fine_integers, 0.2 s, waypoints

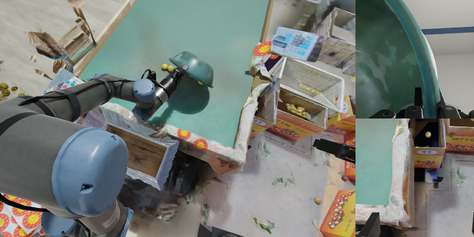R 377 -367 826, 49 1 -87, -3 -100 -2, 87. L 681 95 601, 94 -35 0, -2 -4 100, 12. Camera 146 36 1240, 40 3 -91, 28 -95 9
37708,-36732,82625,-30233,501,-7956,8742,68099,9533,60144,13844,9125,9745,1224

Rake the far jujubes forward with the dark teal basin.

37707,-36731,82627,-30233,500,-7957,8746,66900,10108,60446,13829,9100,9774,4
